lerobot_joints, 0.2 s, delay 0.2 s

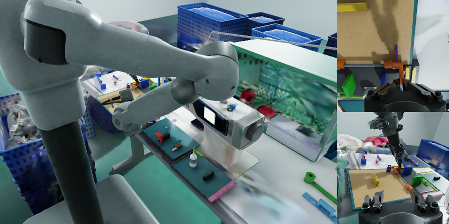R joints 11 48 -112 120 42 14 43, 318 69 123, 48 79 -37, 88 -42 23, 58. L joints 145 33 -68 -106 61 -2 34, 479 313 57, 47 1 -88, 0 100 1, 8. Camera -124 -763 711, 50 65 -58, 80 -61 0
{"right_j1.pos": 10.9, "right_j2.pos": 48.1, "right_j3.pos": -111.6, "right_j4.pos": 119.6, "right_j5.pos": 41.6, "right_j6.pos": 14.4, "right_j7.pos": 43.2, "right_grip.pos": 65, "left_j1.pos": 144.8, "left_j2.pos": 32.8, "left_j3.pos": -68.1, "left_j4.pos": -105.6, "left_j5.pos": 61.2, "left_j6.pos": -2.4, "left_j7.pos": 34.4, "left_grip.pos": 9}

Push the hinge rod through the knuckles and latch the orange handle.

{"right_j1.pos": 10.9, "right_j2.pos": 48.1, "right_j3.pos": -111.6, "right_j4.pos": 119.6, "right_j5.pos": 41.6, "right_j6.pos": 14.4, "right_j7.pos": 43.2, "right_grip.pos": 65, "left_j1.pos": 145.0, "left_j2.pos": 32.7, "left_j3.pos": -68.1, "left_j4.pos": -104.8, "left_j5.pos": 61.4, "left_j6.pos": -2.7, "left_j7.pos": 32.8, "left_grip.pos": 5}
